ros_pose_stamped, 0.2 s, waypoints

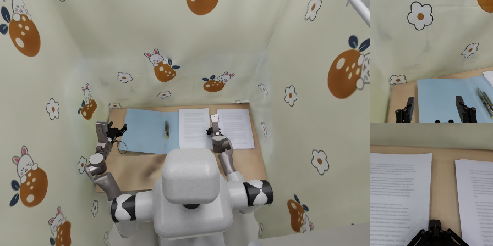R 522 -205 10, 76 -3 -65, -4 -100 1, 0. L 466 338 261, 93 -24 -28, -26 -97 -3, 70. Camera -147 18 1212, 52 -3 -85, -11 -99 -3
right_pose: {position: {x: 0.5217, y: -0.2052, z: 0.0099}, orientation: {x: 0.907, y: -0.014, z: 0.420, w: 0.011}}
right_gripper: {position: 0.0000}
left_pose: {position: {x: 0.4660, y: 0.3384, z: 0.2611}, orientation: {x: 0.791, y: -0.111, z: 0.598, w: 0.068}}
left_gripper: {position: 0.0702}

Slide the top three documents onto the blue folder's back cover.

right_pose: {position: {x: 0.5210, y: -0.1946, z: 0.0128}, orientation: {x: 0.906, y: -0.017, z: 0.423, w: 0.008}}
